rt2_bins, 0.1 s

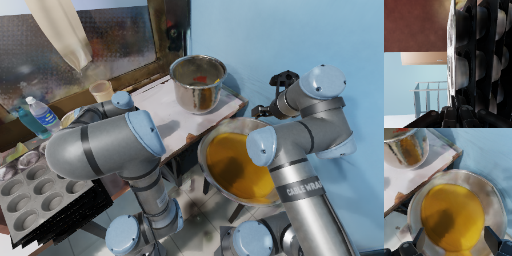R 372 -287 415, 49 -1 -87, -1 -100 1, 88. L 249 467 278, -74 67 -6, 4 -3 -100, 3. Camera -106 -22 911, 64 3 -77, 4 -100 0

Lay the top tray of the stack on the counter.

0 128 128 128 128 128 128 0 136 121 139 125 126 119 254
